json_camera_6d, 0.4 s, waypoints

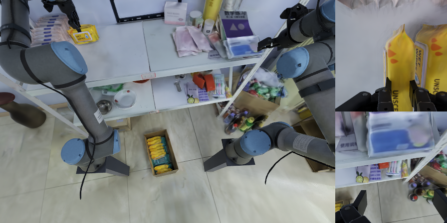R 465 -290 717, -1 -5 100, 100 -4 1, 87. L -527 -492 924, 0 45 89, -19 -88 44, 23. Camera 1691, 0 -45 -89
{"right": {"position": [0.465, -0.290, 0.717], "rotation": [-0.043, -0.998, -0.049, 0.999, -0.044, 0.009], "gripper": 0.087}, "left": {"position": [-0.527, -0.492, 0.924], "rotation": [-0.982, 0.170, -0.080, -0.188, -0.877, 0.442], "gripper": 0.023}}

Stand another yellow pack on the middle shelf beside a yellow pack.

{"right": {"position": [0.465, -0.290, 0.716], "rotation": [-0.043, -0.998, -0.049, 0.999, -0.044, 0.009], "gripper": 0.087}, "left": {"position": [-0.533, -0.491, 0.929], "rotation": [-0.983, 0.168, -0.080, -0.186, -0.877, 0.443], "gripper": 0.000}}
